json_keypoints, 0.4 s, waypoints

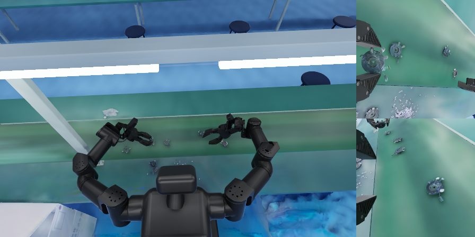R 486 -210 120, 0 73 -68, -38 -63 -68, 65. L 502 180 107, -1 -73 -68, -96 -19 21, 47. Camera -160 -26 1324, 57 0 -82, -3 -100 -3
{"right": {"points": [486.3, -297.6, 201.2, 502.4, -182.9, 148.4, 470.1, -236.4, 90.7]}, "left": {"points": [502.6, 268.4, 188.2, 469.8, 173.9, 113.9, 533.8, 186.6, 99.6]}}

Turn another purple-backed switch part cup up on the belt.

{"right": {"points": [495.0, -353.4, 198.5, 512.8, -262.4, 111.1, 477.6, -331.2, 74.3]}, "left": {"points": [521.8, 303.6, 188.7, 498.9, 242.6, 85.1, 544.8, 254.1, 79.2]}}
